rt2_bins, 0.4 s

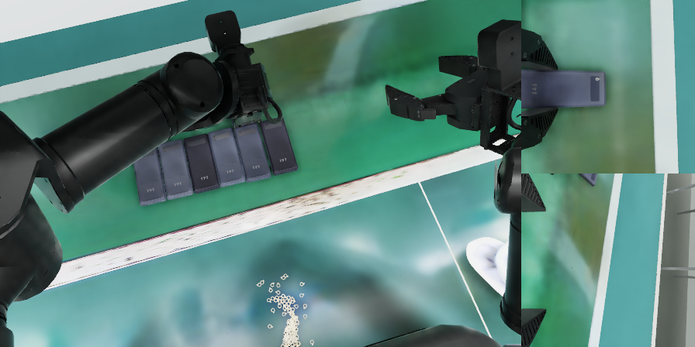R 479 -345 122, 77 21 -60, 25 -97 -2, 108. L 557 -67 15, 31 0 -95, -2 -100 0, 47. Camera 150 12 743, 34 -10 -93, -28 -96 0

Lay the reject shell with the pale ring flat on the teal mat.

0 128 128 128 128 128 128 0 121 133 151 129 126 127 185
